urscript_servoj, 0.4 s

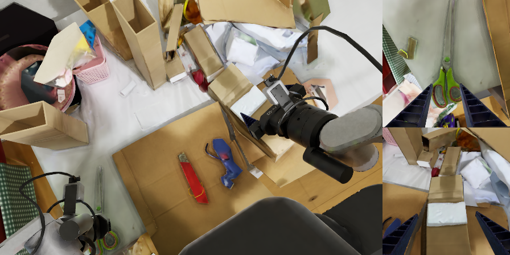R joints -50 -98 98 -145 22 48 19, 307 -283 126, 72 15 -68, 20 -98 0, 103. L joints -72 78 -95 -129 60 56 34, 265 235 61, 12 -6 -99, -39 -92 0, 49. Camera 186 -10 989, 17 -11 -98, -52 -85 0
servoj([-0.8723, -1.7181, 1.7116, -2.5246, 0.3793, 0.8376, 0.3343]) # right
rq_move(2) # right
servoj([-1.2575, 1.3643, -1.6577, -2.2480, 1.0420, 0.9695, 0.5881]) # left
rq_move(134) # left

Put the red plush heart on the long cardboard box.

servoj([-0.8775, -1.7166, 1.7073, -2.5256, 0.3743, 0.8357, 0.3302]) # right
rq_move(3) # right
rq_move(131) # left
